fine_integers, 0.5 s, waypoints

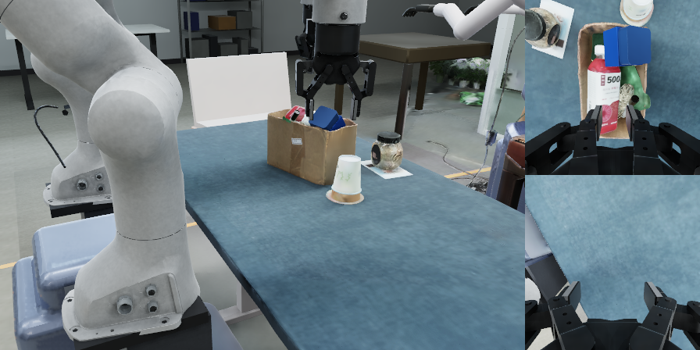R 340 -245 295, -1 0 -100, 91 -42 0, 68. L 557 158 302, 0 1 -100, -97 -24 -1, 27. Camera -143 -932 518, 41 83 -38, 90 -44 1
33955,-24471,29462,-26479,-16864,88,6799,55680,15810,30193,-24630,19382,14,2660

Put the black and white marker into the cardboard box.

33977,-24466,29452,-26469,-16853,75,6818,55737,15995,30229,-24626,19344,25,2648
